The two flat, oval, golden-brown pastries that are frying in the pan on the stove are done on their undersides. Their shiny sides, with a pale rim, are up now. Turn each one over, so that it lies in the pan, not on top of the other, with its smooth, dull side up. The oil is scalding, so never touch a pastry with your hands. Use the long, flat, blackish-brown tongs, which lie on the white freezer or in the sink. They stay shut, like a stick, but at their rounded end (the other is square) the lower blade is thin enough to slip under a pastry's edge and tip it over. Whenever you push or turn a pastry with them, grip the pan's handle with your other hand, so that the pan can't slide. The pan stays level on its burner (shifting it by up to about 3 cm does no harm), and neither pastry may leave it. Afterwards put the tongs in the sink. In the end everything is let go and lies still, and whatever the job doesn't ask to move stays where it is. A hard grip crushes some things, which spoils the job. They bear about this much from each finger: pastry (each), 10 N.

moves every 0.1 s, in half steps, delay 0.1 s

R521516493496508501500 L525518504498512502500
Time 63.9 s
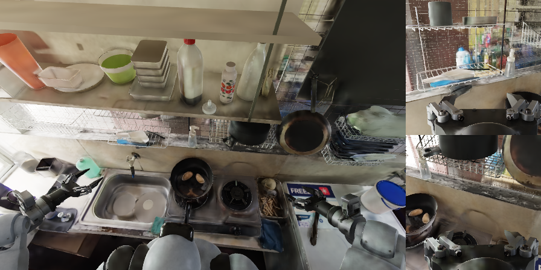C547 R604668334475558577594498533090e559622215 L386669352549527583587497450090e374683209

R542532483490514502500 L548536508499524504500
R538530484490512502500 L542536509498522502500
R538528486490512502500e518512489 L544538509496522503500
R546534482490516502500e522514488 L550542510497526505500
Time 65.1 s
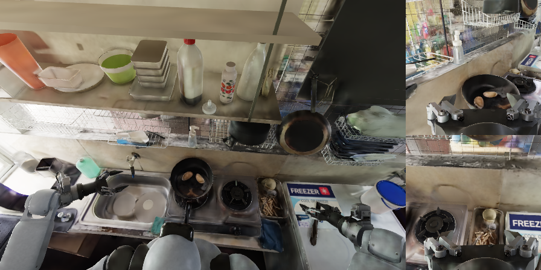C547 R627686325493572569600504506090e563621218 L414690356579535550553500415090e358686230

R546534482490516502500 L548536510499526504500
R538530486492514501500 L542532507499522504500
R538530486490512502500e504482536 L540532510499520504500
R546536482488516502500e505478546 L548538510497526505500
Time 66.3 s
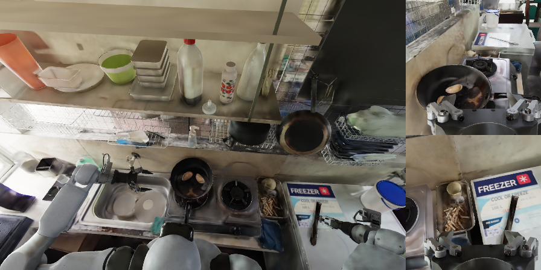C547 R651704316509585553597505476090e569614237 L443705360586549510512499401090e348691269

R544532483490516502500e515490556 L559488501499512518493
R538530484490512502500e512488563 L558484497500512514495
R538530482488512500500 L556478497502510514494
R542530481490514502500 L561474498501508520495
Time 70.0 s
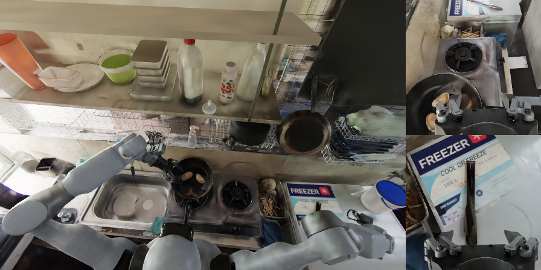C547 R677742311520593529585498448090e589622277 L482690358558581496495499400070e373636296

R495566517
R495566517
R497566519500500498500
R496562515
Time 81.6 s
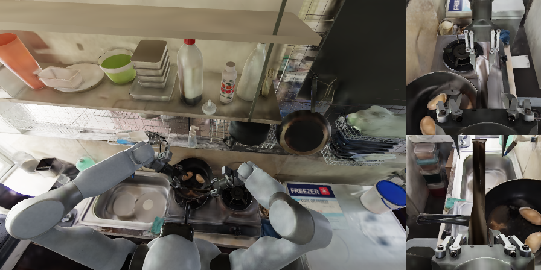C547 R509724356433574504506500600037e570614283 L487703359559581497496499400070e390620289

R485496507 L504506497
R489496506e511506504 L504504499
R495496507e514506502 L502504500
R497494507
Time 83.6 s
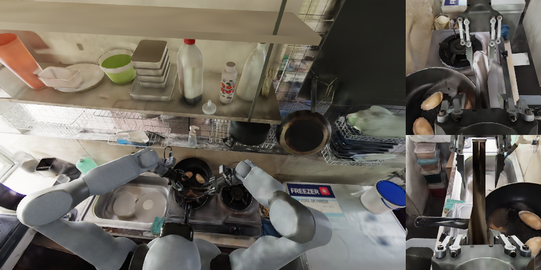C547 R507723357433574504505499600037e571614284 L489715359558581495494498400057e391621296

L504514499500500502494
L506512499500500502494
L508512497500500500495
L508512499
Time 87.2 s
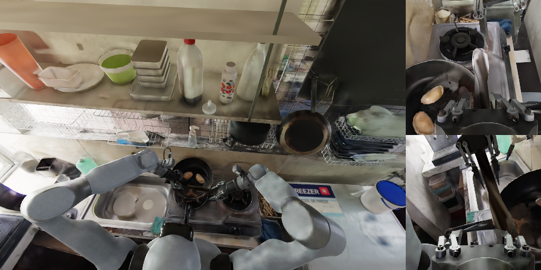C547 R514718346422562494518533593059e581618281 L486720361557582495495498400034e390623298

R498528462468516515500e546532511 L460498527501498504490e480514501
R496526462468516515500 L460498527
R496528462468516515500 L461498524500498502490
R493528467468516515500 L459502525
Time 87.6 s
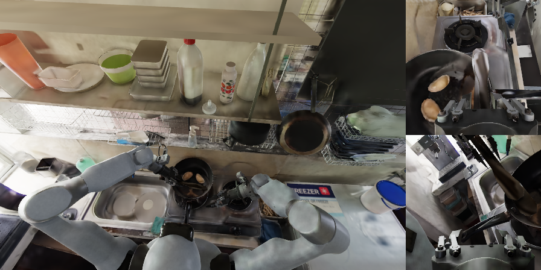C547 R513724339415551490524555580059e588623284 L478720366555584496496498400034e387625298

R489530469468516515500 L459504523503498504490
R486532474468516515500e544544521 L459506523
R484534476466516516500e548550523 L461506523503498504490
R479532481468516515500 L459510523503496504490
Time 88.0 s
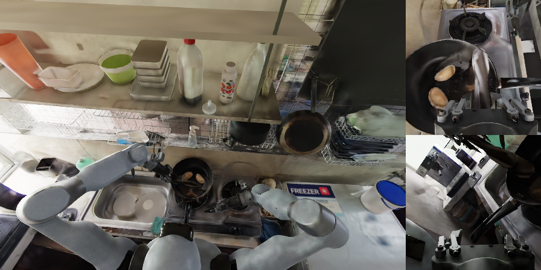C547 R511730334409540490525574562059e594630289 L470721370553585498497499400034e384626298

R477534485468516515500 L461514521505496503490e479516497
R474536488468516515500 L460516519505496503490e477518496
R472540492468516515500 L462518518505496503490
R470540493468516515500e529564542 L462522518507498505490
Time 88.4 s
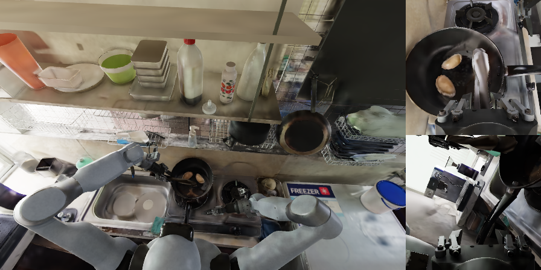C547 R507737332404528494523588541059e600640297 L462724374551586501499502400034e381629297

R471540495468516515500e527568540 L462524518507498505490
R471534495470514515500 L466524514507496503490
R475530494476512512500 L471522509505496503490
R481526497481510509500 L477518506505498503490
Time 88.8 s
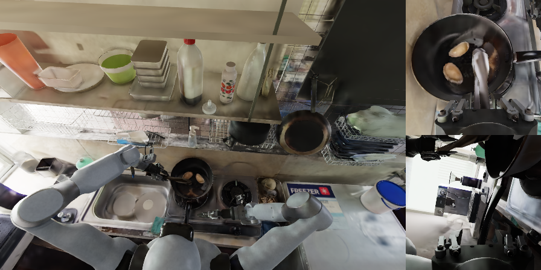C547 R501745331401517500516597519059e604651305 L455729378548588507501507400034e379630296

R489514498488506504500 L488510504e488510498
R492512499490504504500 L490508502
R490512500491504506500 L490508502502500502490
R491512497491504506500 L488510502
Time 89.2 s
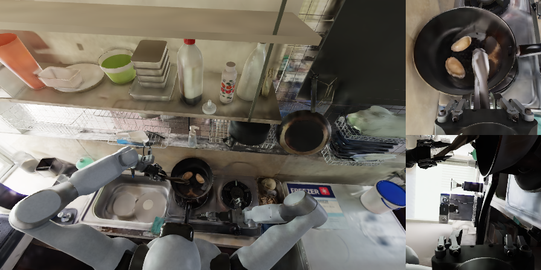C547 R499748330401513503513599510059e605657309 L452731379547588509502509400034e377632295

R492508501490504504500 L490508502
R492508501492506503500 L490508504
R494510499492504503500 L488508504502498502490
R494510499492504503500 L489508506
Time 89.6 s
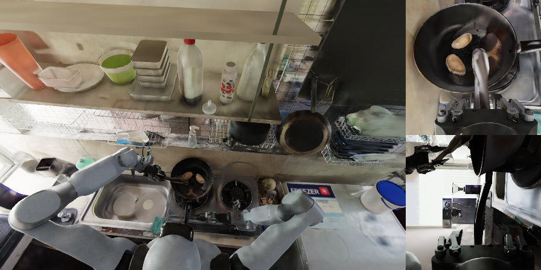C547 R497750330401511505511599504059e605661311 L450732380546588510502510401034e376633295

R494506501494504503500 L492506501
L496504501
hold
hold
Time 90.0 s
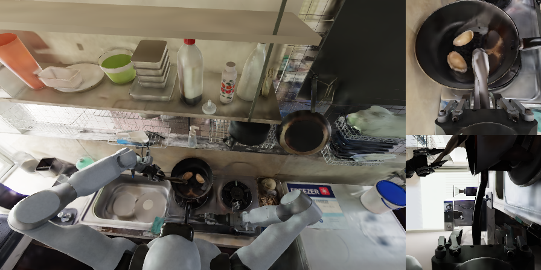C547 R496752330401509507510600500059e605663312 L449733380546588511503511401034e376633295

hold
R471500499500502500495 L515510495500488498490
R443500497500504500495 L531518491499476496490
R432498491498502502490 L541522477499472496490
R442498491498502502492 L539518477499474496490
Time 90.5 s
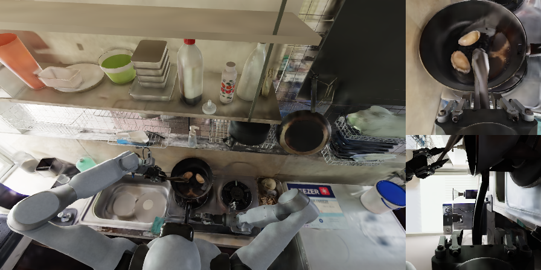C547 R489752331401510510510600500055e604665315 L452735380545588517516511402034e375633294

R464500492500500500495 L527512479498486498490
R473500494500498500492 L524512486500486498490
R476502500500500500493 L527512490499482496490
R478502500500500500495e506518501 L529514481497484496490
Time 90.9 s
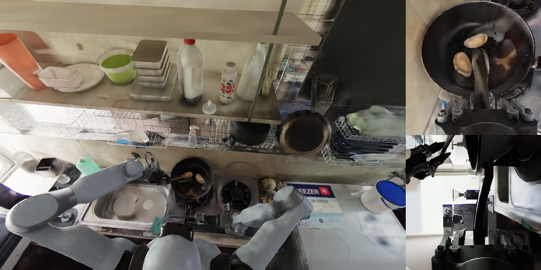C547 R482752330401509510509600500046e602668319 L458738378544586524530511405034e375633293

R488500498e513518492 L516510489498492498490e522478500
R496496499498498502460 L515508490500494500490e528472499
R497498496500498500460 L509508492500490500490
R500500500500500500469 L512508488498492498490
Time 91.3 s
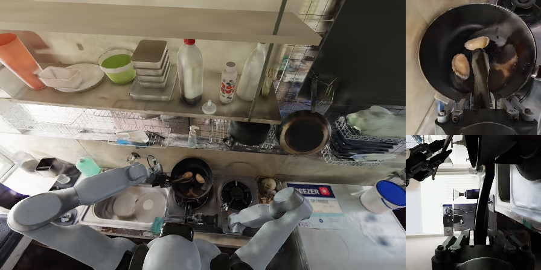C547 R480752330401509510509600500027e603670318 L461739377543586527538510408034e378630294

R500498500500500500480e513510490 L511506492498494500490
R500498500500500502480e514512488 L511506494500494500490e525478502
R498498500500500502480 L511506492500494498490e526476500
L507508493500492500490
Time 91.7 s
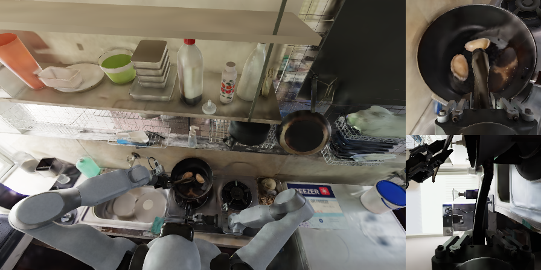C547 R480752330401509510509600500022e604671317 L464740376543585529543509410034e381628294

L505504495
Re512508488 L505502493
Re512508488 L501500496
hold
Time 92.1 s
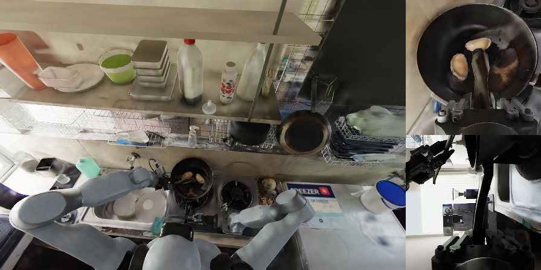C547 R480752330401509510509600500022e605672317 L464741375542585531546510412034e382627294

hold
hold
L498524500501502494490
L494548501504502487490
L494560501496498499490
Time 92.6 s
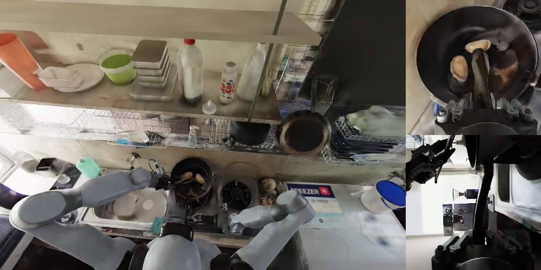C547 R480752330401509510509600500022e605673316 L464743376545583532545510411034e382628296

L504552501490498512490
L512524510494500513490e537490543
L508510509496498511490
L516508514500500500490
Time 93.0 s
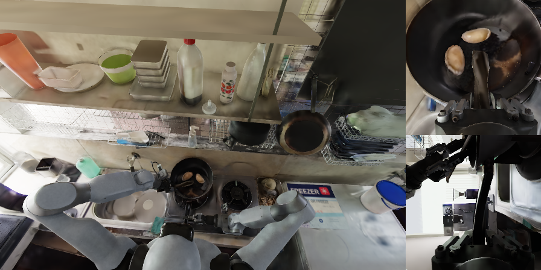C547 R480752330401509510509600500022e605673316 L465751376540587528546508411034e384629304

L525514518505502491490
L530516520506500489490
L531512519505500491490
L533510519504502489490
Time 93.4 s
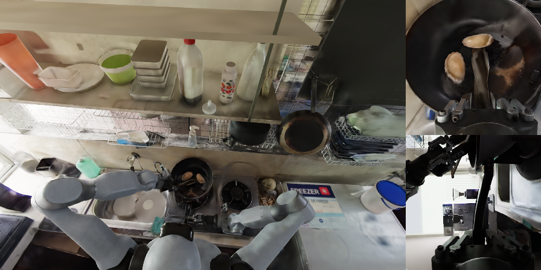C547 R480752330401509510509600500022e605673316 L470754379544584531546509411034e386631309

L534508521506502489490
L527500518503500493490
L525492514
L518478511504500497490
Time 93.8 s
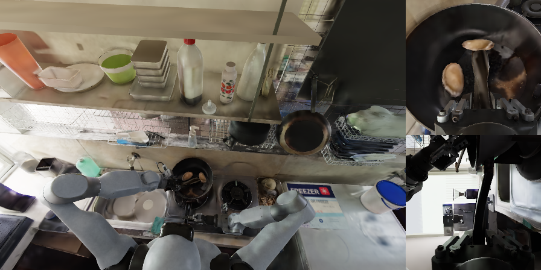C547 R480752330401509510509600500022e605673316 L476754382549581532545508411034e386634313

L509470505505500493490
L509460503501500496490e478502479
L510458500498500502490e493494481
L519452507499500504490
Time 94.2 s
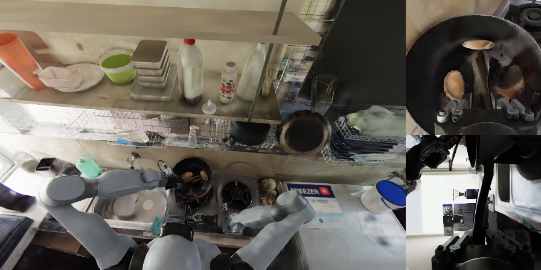C547 R480752330401509510509600500022e605673316 L478749382550580533546508411034e386633311

L522452511499500506490
L520458513499500508490
L518462511499500508490
L503468504499500506490
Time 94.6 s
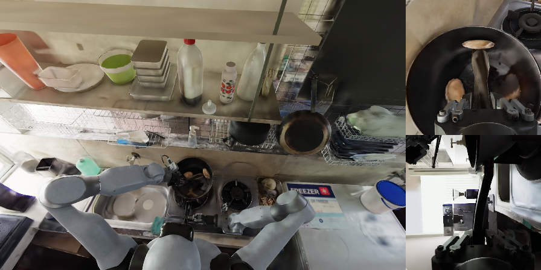C547 R480752330401509510509600500022e605673316 L482741383545584531545508411034e390628309

L488470498499500504490
L475476494e508474464
L468480493498498502490e512472460
L448488492499510506490
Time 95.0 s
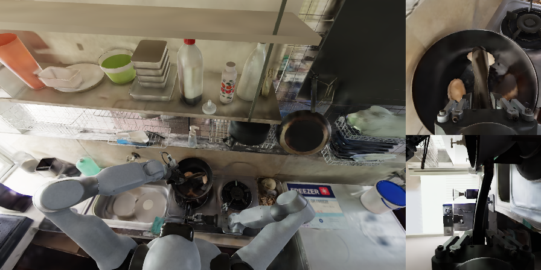C547 R480752330401509510509600500022e605673316 L480736382543585529545508411034e391625305

L436492492501524506490
L427492500501526504490
L427490502500526502490
L455492507500514502490
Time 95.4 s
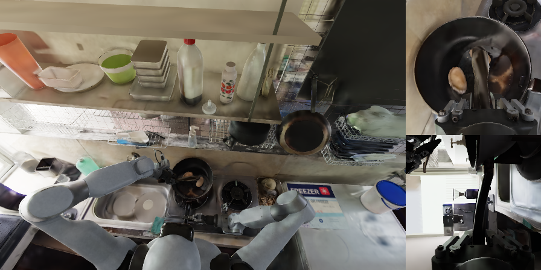C547 R480752330401509510509600500022e605673316 L468735379544587521528509404034e386626299

L461494506500512502490
L459494498500518502490
L452494504502514502490
L472496504502508500490
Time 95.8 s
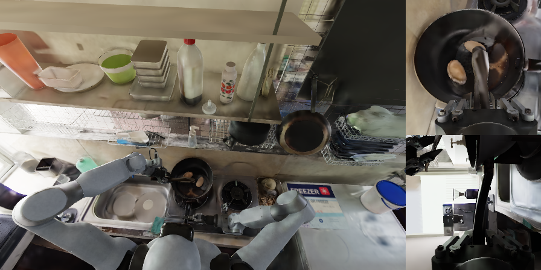C547 R480752330401509510509600500022e605673316 L460734378545588516516509402034e382628296

L478496504500508500490
L476498502500510502490
L474498504500508502490
L480498501
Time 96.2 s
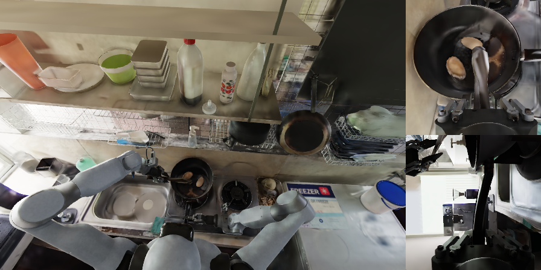C547 R480752330401509510509600500022e605673316 L455733378545588512509509401034e380629295

L482496503500504500490
L482498501500506500490
L483498505502506502490
L482498503500506502490
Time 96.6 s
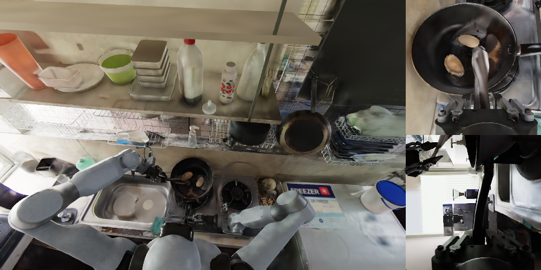C547 R480752330401509510509600500022e605673316 L452733378545589510505509401034e380629295

L488498502
L493500505e490508500
L496502503e490508500
hold
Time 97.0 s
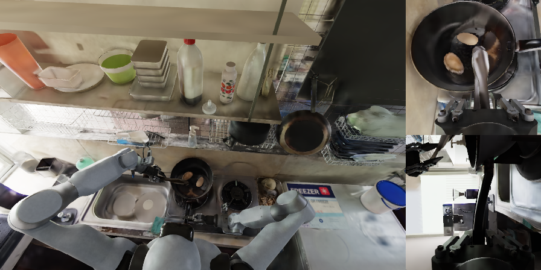C547 R480752330401509510509600500022e605673316 L450732378545589509502509400034e379630294

hold
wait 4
L519508481500484502490
L541516463499470504490
L538514457497484505490
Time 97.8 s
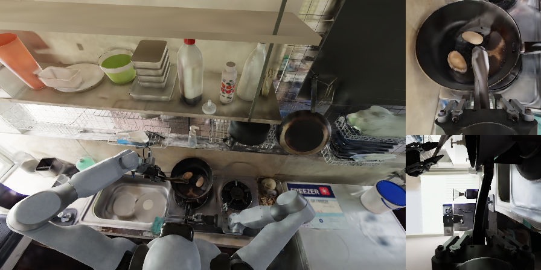C547 R480752330401509510509600500022e605673316 L452733377543589514512510401034e379630293

L538514459497484505490
L544516460497470507490
L536514460497484505490
L534514460497484507490e551458490
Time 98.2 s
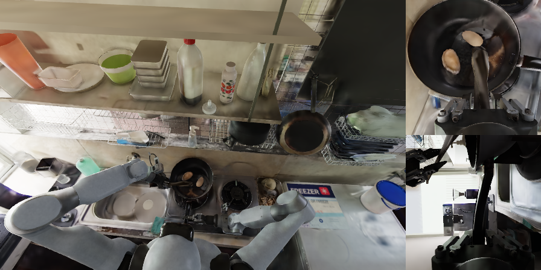C547 R480752330401509510509600500022e605673316 L460736370537591518528508404034e383625291

L542518461497470507490e579442489
L528516461497482507490
L526520463497484507490
L537522466497474509490e597452497
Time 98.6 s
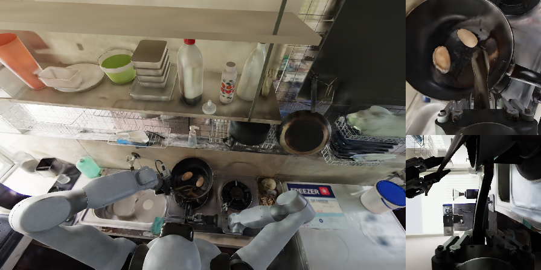C547 R480752330401509510509600500022e605673316 L467739364531592523543507410034e394618291

L537540468494486513490e616454518
L521550491494496515490
L513540518498498502490
L514524536505500491490
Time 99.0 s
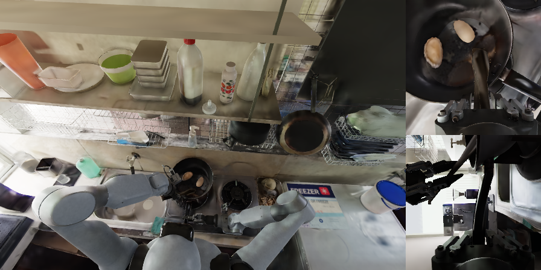C547 R480752330401509510509600500022e605673316 L473746361523595522551508414034e410612295

L511510543505500493490
L513504541
L517496544
L517494544
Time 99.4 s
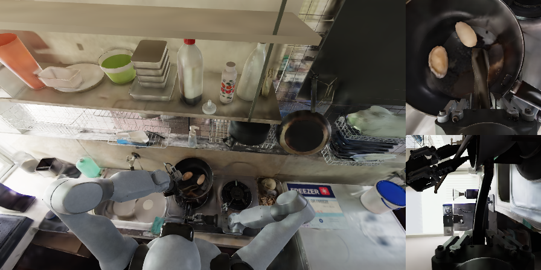C547 R480752330401509510509600500022e605673316 L475748368526593524551508414034e412614302

L518494546
L518494546
L517492544e506512527
L517488544e504512524
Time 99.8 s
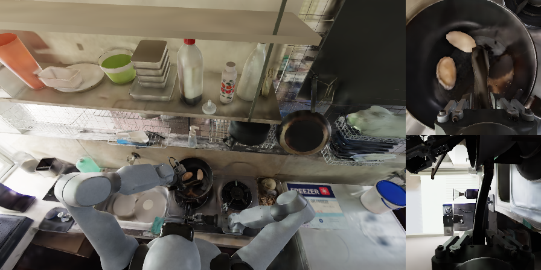C547 R480752330401509510509600500022e605673316 L479747377526594524551508414034e414615307

L498472511505502493490
L474458480510504486490
L452466492512516496490
L444480519511528506490e471500472
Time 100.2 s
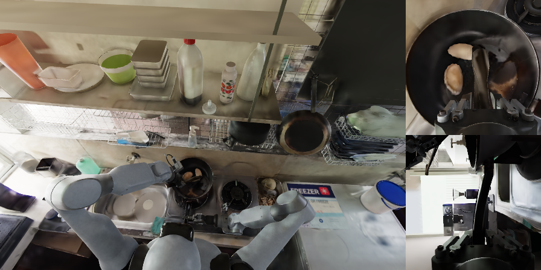C547 R480752330401509510509600500022e605673316 L477741379531591527547510412034e408616304

L442482544512530510490e484502488
L440478552512528512490
L465486534507516505490
L465486534509516505490
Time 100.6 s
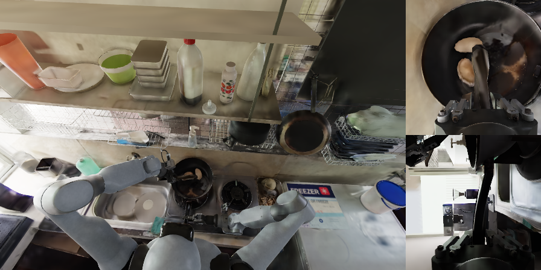C547 R480752330401509510509600500022e605673316 L466738385531591527527519406034e403617301

L453484538510526511490
L463486532507516507490
L463486534509516507490e480510501
L451486536510526511490e474514504
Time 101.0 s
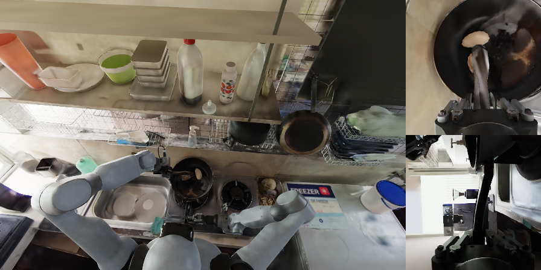C547 R480752330401509510509600500022e605673316 L459736391529591528512526404034e401618301

L465488532507516505490
L468490529507514505490
L466490528507520507490
L461488533507518507490
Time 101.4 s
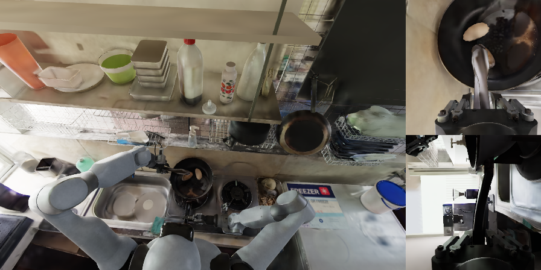C547 R480752330401509510509600500022e605673316 L452733397529591529495531405034e397620302

L477494520505510503490
L482496515503508504490
L482496513503510504490
L481494517505508503490
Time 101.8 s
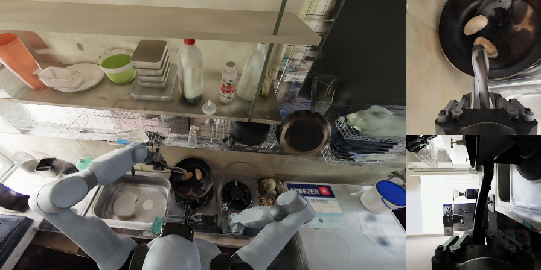C547 R480752330401509510509600500022e605673316 L447732401528591529485534407034e396621303

L484496513504506501490
L487496510502506502490
L487496508502506502490
L489496510502506502490
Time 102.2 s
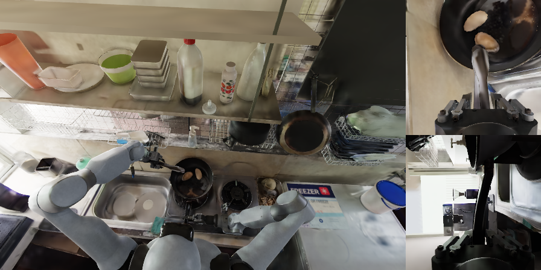C547 R480752330401509510509600500022e605673316 L444731403528591529480536409034e396621303

L487498508502504502490
L489498508502504502490
L495500505
hold
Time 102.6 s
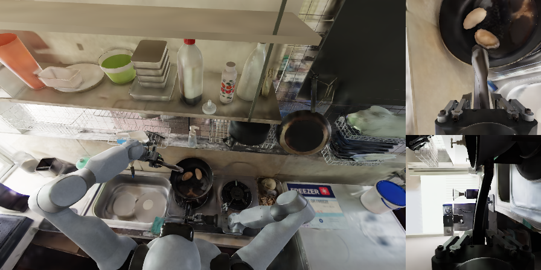C547 R480752330401509510509600500022e605673316 L443731405528591530476537410034e395622303

hold
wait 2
L510496498498496514490
L520494497497490529490
L536492496497490533490
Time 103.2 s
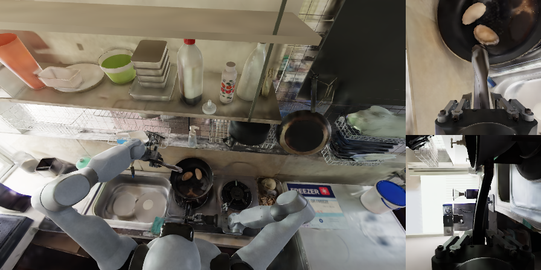C547 R480752330401509510509600500022e605673316 L442730405521593530477534409034e400620304

L536500494497492533490
L536508494499492533490
L540510496501490532490e566498530
L531526493498496512490e500518535
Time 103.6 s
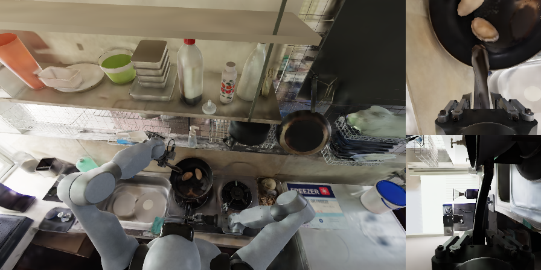C547 R480752330401509510509600500022e605673316 L448730404495595530477528407034e418615308

L525538494494506491490
L507544491491506479490
L506544487489508471490
L506542487485508470490e419544523
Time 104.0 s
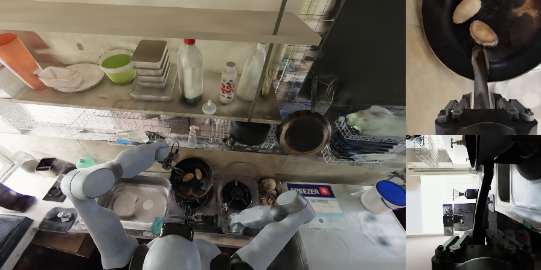C547 R480752330401509510509600500022e605673316 L453737403503597526475526407034e413619313

L510540484481506471490e428550528
L521534482484506474490
L525530482486504476490
L531526477486504478490
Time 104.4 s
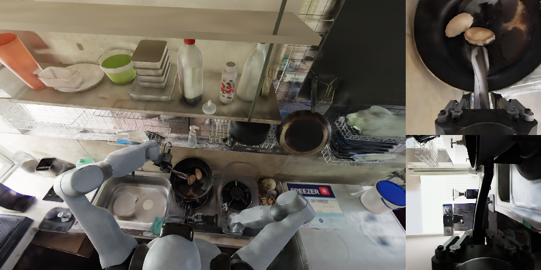C547 R480752330401509510509600500022e605673316 L456745400523596514475520405034e400628318

L529526477487504482490
L533522478489504484490
L535520478492502485490
L535518480492502487490
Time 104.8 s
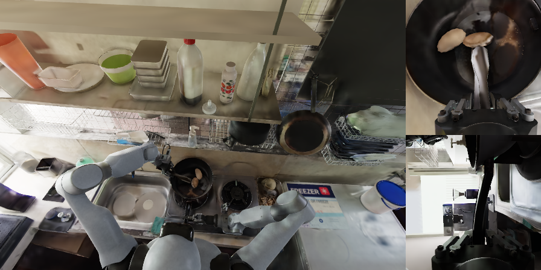C547 R480752330401509510509600500022e605673316 L462750395535594506475515404034e396633322

L539518479492502487490
L542516483494502487490e486526516
L542514485496502486490e484528515
L538506484494502491490
